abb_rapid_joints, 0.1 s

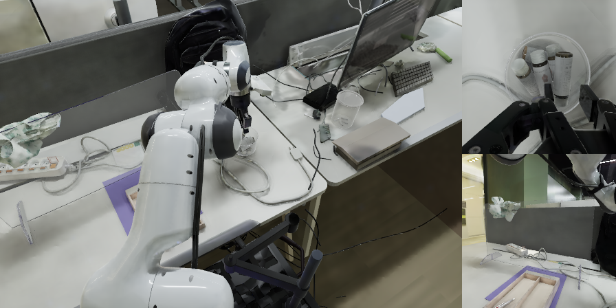R joints -35 60 -11 -58 2 112 -121, 548 -519 125, -17 -5 -98, -97 19 16, 35. Camera -211 -25 981, 58 -33 -75, -50 -87 0
MoveAbsJ [-34.5,60.2,-11.1,-58.1,2.5,112.1,-121.3], vmax, fine, tool0;
g_MoveTo 35.0;

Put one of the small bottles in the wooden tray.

MoveAbsJ [-34.8,61.8,-11.0,-56.0,1.1,111.0,-120.7], vmax, fine, tool0;
g_MoveTo 34.3;
